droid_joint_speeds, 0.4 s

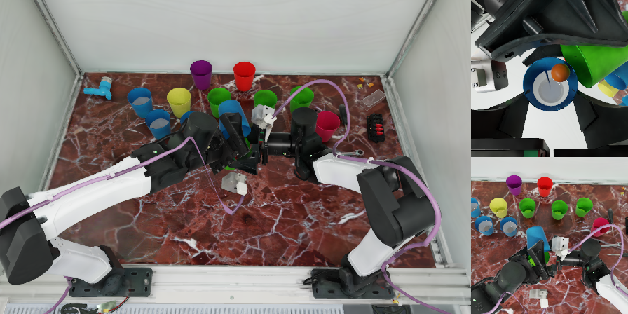R joints 26 94 44 39 -59 -5, 297 -4 178, 9 99 -10, -99 10 8, 70. L joints -50 79 61 -13 -6 111, 317 8 261, 62 -59 -51, -5 62 -78, 69. Camera -170 -6 923, 52 0 -86, 1 -100 1

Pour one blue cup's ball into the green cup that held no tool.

[0.00, 0.00, 0.00, 0.00, 0.00, 0.00, 0.27, 0.00, 0.00, 0.01, -0.03, 0.01, -0.01, 0.27]
